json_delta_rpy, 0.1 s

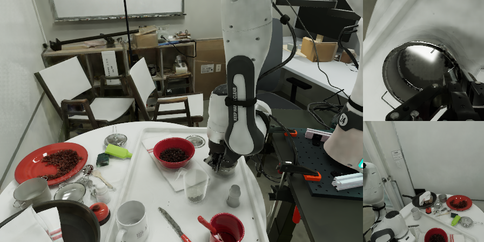R 371 -82 39, 0 -14 -99, 66 74 -10, 7. Camera 434 572 638, 9 -85 -52, -99 -10 0

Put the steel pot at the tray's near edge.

{"arm": {"position": {"x": 0.2, "y": 0.6, "z": -0.2}, "rotation": {"roll": 0.2, "pitch": -0.1, "yaw": -0.1}, "grip": 0.00}}
